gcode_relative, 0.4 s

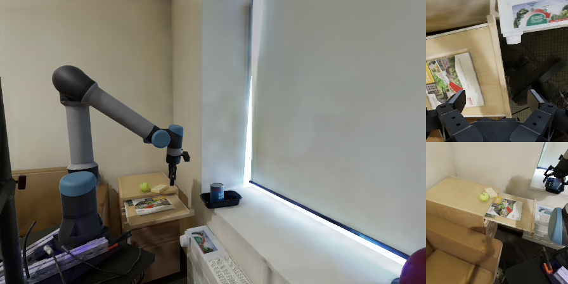R 418 -112 179, 6 18 -98, -72 -67 -17, 85. Camera -458 -813 531, 88 45 -13, 46 -89 1

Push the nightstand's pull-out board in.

G91 G1 X-17.2 Y-29.3 Z-104.0 A5.0 B-4.6 C-3.0 S85.0
